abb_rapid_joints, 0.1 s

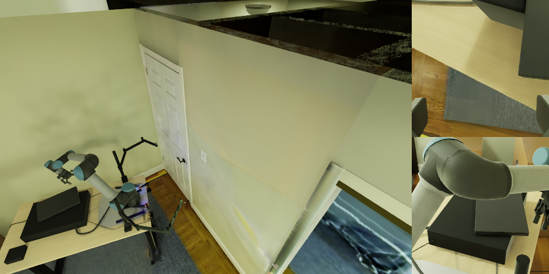R joints -216 -51 64 -74 -101 210, 554 -290 70, -50 13 -86, 78 49 -38, 85. Camera -422 1311 1686, -20 -75 -63, -97 26 0
MoveAbsJ [-215.7,-50.7,64.0,-73.8,-100.7,209.7], vmax, fine, tool0;
g_MoveTo 84.9;

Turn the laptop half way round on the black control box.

MoveAbsJ [-215.6,-49.8,66.4,-76.9,-100.7,209.8], vmax, fine, tool0;
g_MoveTo 85.0;
